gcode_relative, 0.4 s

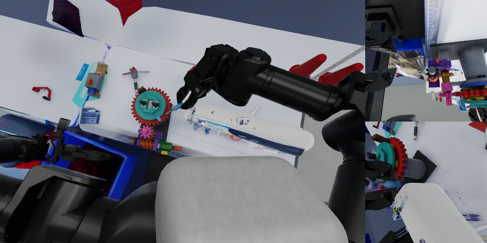R 343 112 215, -35 33 -88, -70 -72 0, 16. L 76 366 90, 10 -92 -37, -7 -38 92, 30. Camera 149 58 863, 20 5 -98, 24 -97 0

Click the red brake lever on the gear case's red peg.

T1 G91 G1 X0.0 Y0.0 Z0.0 A0.0 B0.0 C0.0 S0.0
T2 G91 G1 X-58.4 Y60.9 Z27.4 A15.7 B5.8 C-18.6 S31.4
